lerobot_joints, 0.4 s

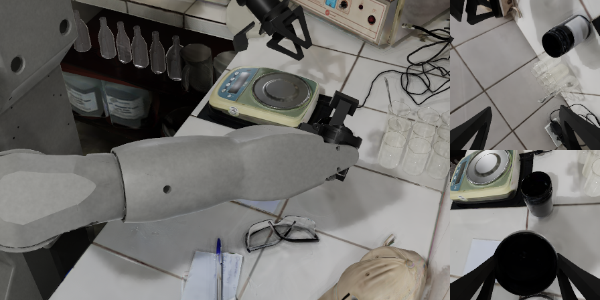R joints -50 -14 69 65 -20 -30 62, 574 168 148, -25 67 -70, 96 10 -25, 62. L joints -18 89 -25 -122 -41 21 2, 470 354 230, 83 -26 -50, -31 55 -78, 72. Torso joints -97. Base. Head 0 59. Camera 728 -558 859, -30 65 -70, 90 43 0
{"right_j1.pos": -49.6, "right_j2.pos": -14.2, "right_j3.pos": 68.5, "right_j4.pos": 64.9, "right_j5.pos": -19.9, "right_j6.pos": -29.8, "right_j7.pos": 62.0, "right_grip.pos": 69, "left_j1.pos": -18.3, "left_j2.pos": 89.3, "left_j3.pos": -25.3, "left_j4.pos": -122.0, "left_j5.pos": -40.6, "left_j6.pos": 20.9, "left_j7.pos": 1.7, "left_grip.pos": 80, "t1.pos": -97.2, "forward.pos": 0.0, "left.pos": 0.0, "turn_left.pos": 0.0, "pan.pos": 0.0, "tilt.pos": 59.4}

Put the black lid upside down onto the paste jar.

{"right_j1.pos": -39.1, "right_j2.pos": -18.1, "right_j3.pos": 57.2, "right_j4.pos": 66.8, "right_j5.pos": -37.3, "right_j6.pos": -19.4, "right_j7.pos": 71.7, "right_grip.pos": 23, "left_j1.pos": -14.7, "left_j2.pos": 83.6, "left_j3.pos": -23.0, "left_j4.pos": -120.1, "left_j5.pos": -28.6, "left_j6.pos": -5.8, "left_j7.pos": -1.9, "left_grip.pos": 100, "t1.pos": -97.2, "forward.pos": 0.0, "left.pos": 0.0, "turn_left.pos": 0.0, "pan.pos": 0.0, "tilt.pos": 59.4}
